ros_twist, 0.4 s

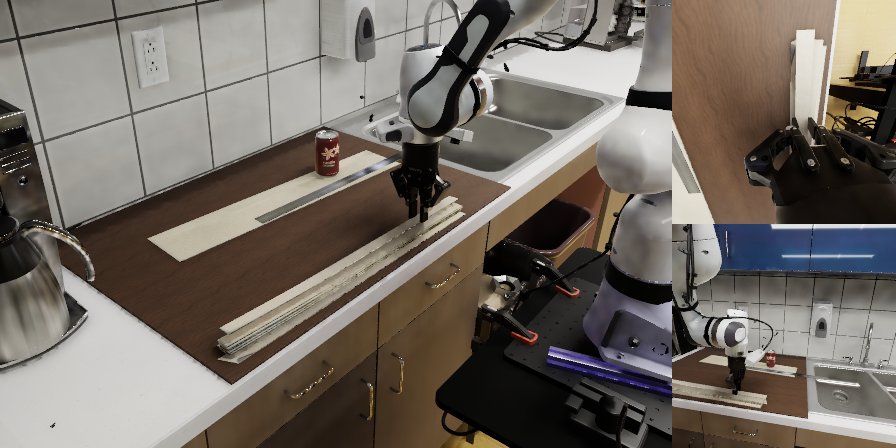R 454 -54 229, -5 1 -100, -100 4 5, 24. Camera -171 959 881, 56 -67 -50, -77 -64 0

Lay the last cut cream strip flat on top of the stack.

twist: {linear: {x: -0.013, y: 0.009, z: -0.014}, angular: {x: 0.00, y: 0.00, z: 0.00}}
gripper: {position: 0.000}
